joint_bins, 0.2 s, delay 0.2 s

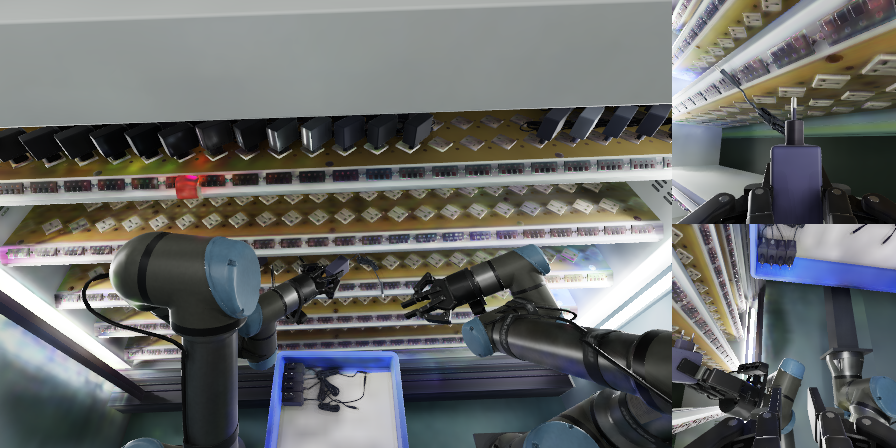R joints -69 -91 -144 -11 149 117, 317 -163 182, -12 86 -49, -99 -14 0, 24. L joints -100 -125 -137 59 55 192, 480 14 122, 65 -68 -35, 71 70 -4, 32. Camera -81 10 948, 67 0 -74, -3 -100 -2

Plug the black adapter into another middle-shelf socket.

128 128 128 128 128 128 71 128 128 128 127 128 128 0
